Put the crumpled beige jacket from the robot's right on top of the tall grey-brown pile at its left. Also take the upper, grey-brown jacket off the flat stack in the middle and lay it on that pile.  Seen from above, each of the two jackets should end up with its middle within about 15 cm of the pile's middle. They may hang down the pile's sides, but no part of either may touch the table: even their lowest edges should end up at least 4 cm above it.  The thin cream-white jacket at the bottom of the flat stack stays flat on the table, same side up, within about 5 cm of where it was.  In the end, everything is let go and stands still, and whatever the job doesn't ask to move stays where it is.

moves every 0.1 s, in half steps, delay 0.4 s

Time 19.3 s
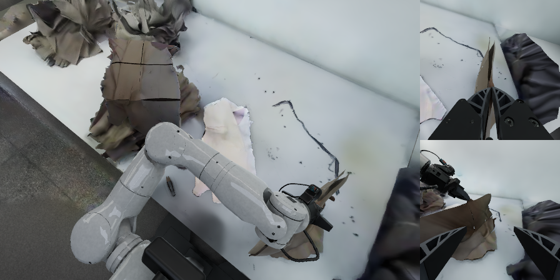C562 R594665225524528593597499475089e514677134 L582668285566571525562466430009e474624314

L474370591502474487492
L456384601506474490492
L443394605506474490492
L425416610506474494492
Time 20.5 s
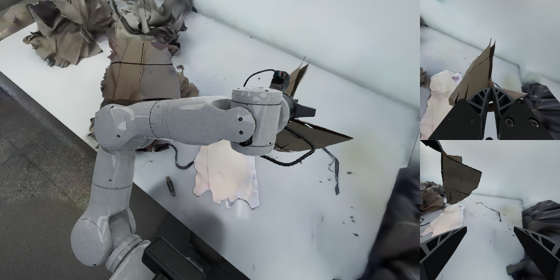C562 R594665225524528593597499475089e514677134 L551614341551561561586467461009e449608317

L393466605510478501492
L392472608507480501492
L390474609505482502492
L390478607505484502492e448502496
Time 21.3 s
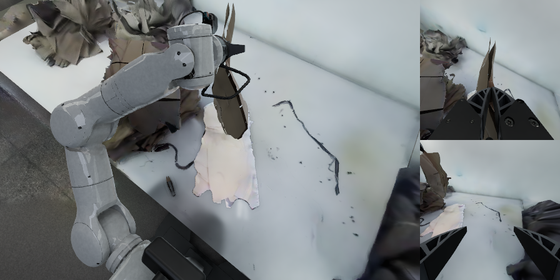C562 R594665225524528593597499475089e514677134 L509606385526556579596477485009e425608320

L367494574504494498492
L360498564e430520488
L356500557501496497492e434520483
L349494549
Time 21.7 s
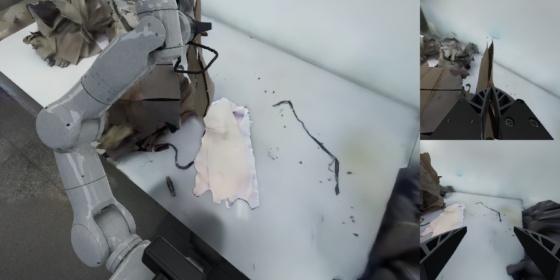C562 R594665225524528593597499475089e514677134 L485604405516555582598481493009e416611320

L353496547502496499492
L368500541
L382500538
L418496526
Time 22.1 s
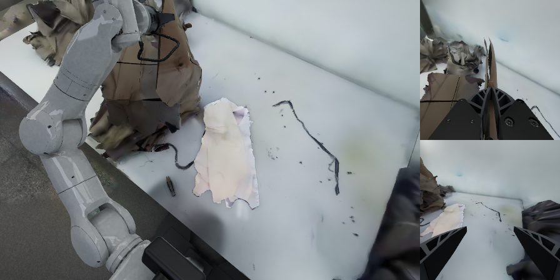C562 R594665225524528593597499475089e514677134 L458606418515555582598483494009e403616318

L445494516
L476490506
L487492500
L496490497
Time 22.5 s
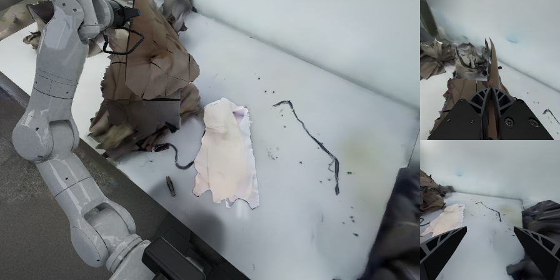C562 R594665225524528593597499475089e514677134 L434608426514555582599484494009e396621317

L497490499
L497492499
L497492499
L497492499
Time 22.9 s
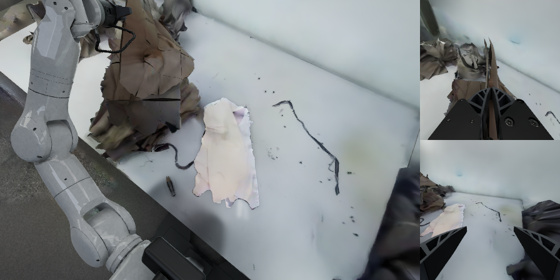C562 R594665225524528593597499475089e514677134 L430608427514555582598483495009e395621317

L497494499
hold
hold
hold
L485506501
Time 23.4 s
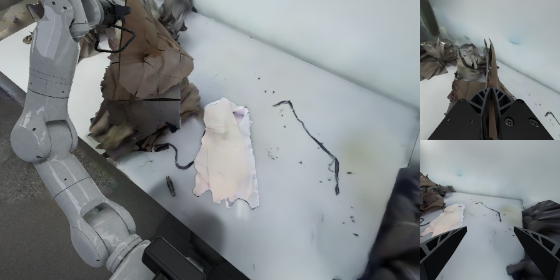C562 R594665225524528593597499475089e514677134 L429607427514554583598482495009e395621317

L472512503
L443528503
L420536502
L394552502498500496492
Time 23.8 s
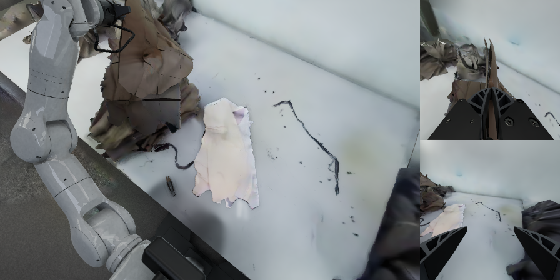C562 R594665225524528593597499475089e514677134 L429607427514554583598482495009e394621316

L387558502
L398574500499498494492
L421586497497500490492
L448598496496502488492
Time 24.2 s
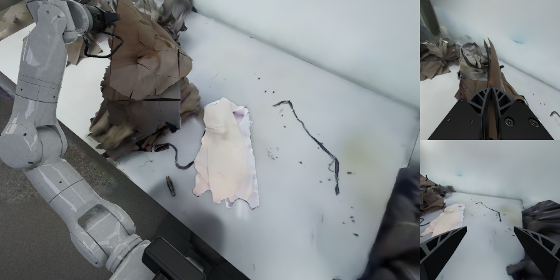C562 R594665225524528593597499475089e514677134 L417614428515555582598482494009e388623312

L461598496496502488492
L480598497497504486492
L484596495498504488492
L488586495499504489492e476478456
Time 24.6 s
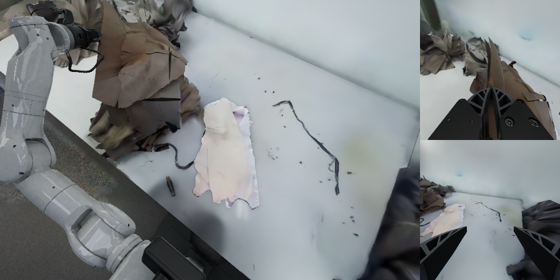C562 R594665225524528593597499475089e514677134 L397631429516556582598479495009e378631306

L475588491496500493492e484466461
L475568491493498499492
L485546492494500501492
L496522497
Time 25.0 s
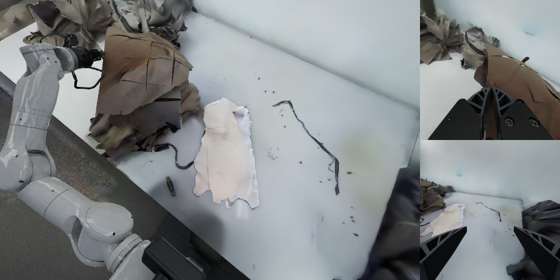C562 R594665225524528593597499475089e514677134 L393651429523555580595470493009e372640302

L496514497
L499506498
L499506498
L499506498
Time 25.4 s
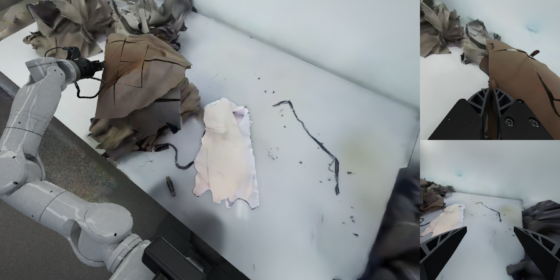C562 R594665225524528593597499475089e514677134 L390661428524556579595468494009e370636297

L499506498
L499504498
hold
hold
L500502500500500500519
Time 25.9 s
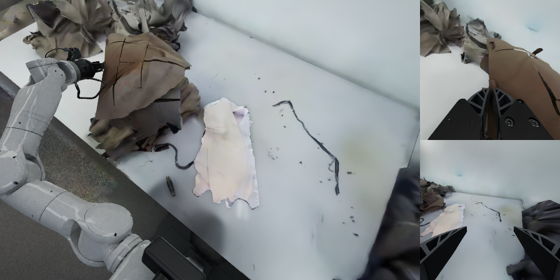C562 R594665225524528593597499475089e514677134 L390662428524556579595468494009e370636297

L500502500500500500519
L502500499500500500513
hold
hold
hold
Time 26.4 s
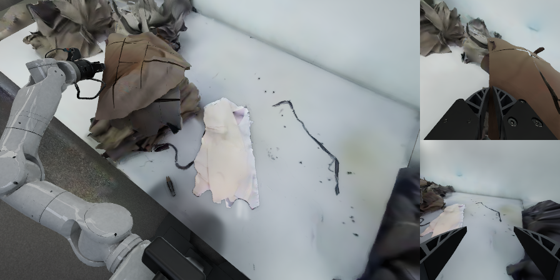C562 R594665225524528593597499475089e514677134 L389663428524557579595468494019e370636297

hold
L497490495
L493482490
L483460482
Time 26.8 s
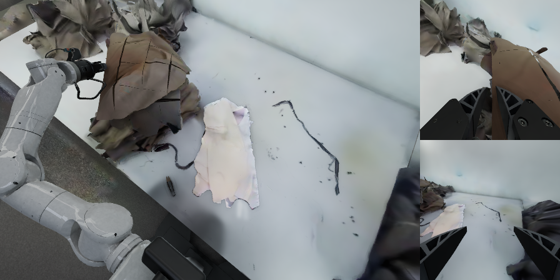C562 R594665225524528593597499475089e514677134 L390663428524557579595468494026e370636297

L477442474
L468420465502498499535e503444467
L465410460502498499535e506432460
L460422463500498504540
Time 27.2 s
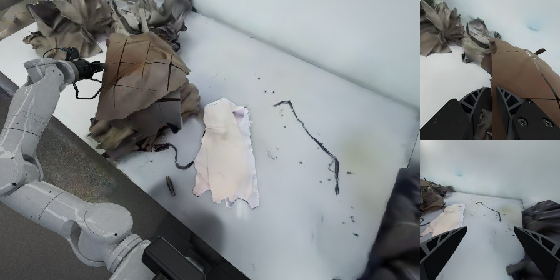C562 R594665225524528593597499475089e514677134 L389661426524557578595468494026e370634296

L469434467501500502525
L479454477500500500520e514456479
L483466486501498502510e518452483
L486490494498496505505
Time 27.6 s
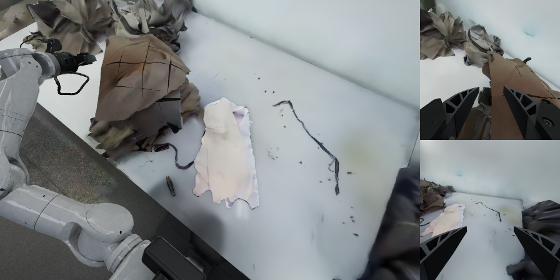C562 R594665225524528593597499475089e514677134 L384645419524557579594467494064e370626290

L495498498
hold
hold
hold
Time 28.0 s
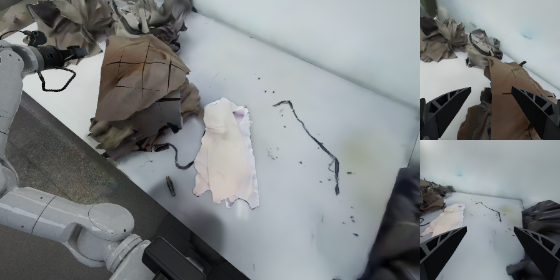C562 R594665225524528593597499475089e514677134 L380637415524557579595468494089e372618286

hold
hold
hold
hold
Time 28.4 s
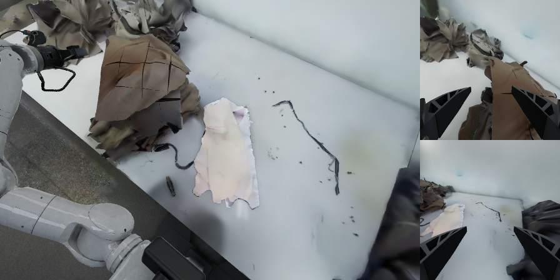C562 R594665225524528593597499475089e514677134 L380637414523557579595468495089e373618286

hold
hold
hold
hold
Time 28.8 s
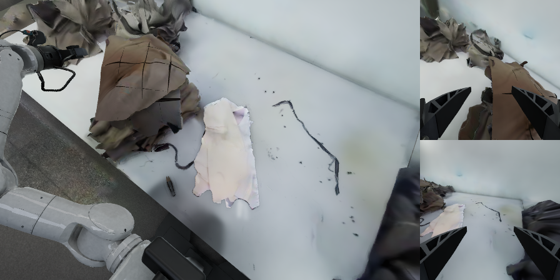C562 R594665225524528593597499475089e514677134 L380637414523557579595468495089e373618286

hold
hold
hold
hold
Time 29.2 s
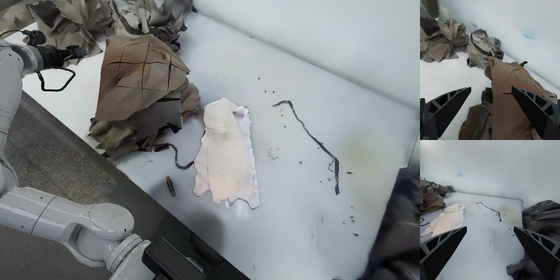C562 R594665225524528593597499475089e514677134 L380637414523557579595468495089e373618286

done
